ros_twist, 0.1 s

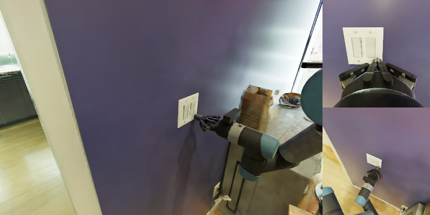R 575 -183 326, 98 -20 -1, -20 -98 -1, 1. Camera 341 439 688, 52 -74 -44, -82 -57 -1

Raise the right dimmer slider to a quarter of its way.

twist: {linear: {x: 0.001, y: -0.001, z: 0.026}, angular: {x: 0.00, y: 0.00, z: 0.00}}
gripper: {position: 0.000}
